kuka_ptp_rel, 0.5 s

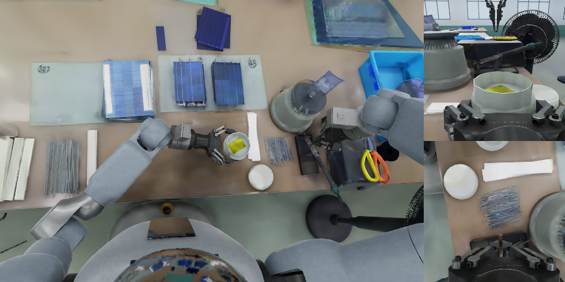R joints -82 -54 4 109 54 5 -36, 319 -465 160, -1 0 -100, 99 -14 -1, 5. L joints 44 -80 13 -82 -6 4 56, 332 -251 54, -10 -97 -23, -99 10 0, 90. Camera 137 11 934, 24 -18 -96, -4 -98 17

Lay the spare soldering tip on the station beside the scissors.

R: PTP_REL {A1 -5.23, A2 9.94, A3 -5.60, A4 -21.02, A5 -6.65, A6 14.49, A7 -4.57}
R: GRIP(0.0)
L: GRIP(77.6)
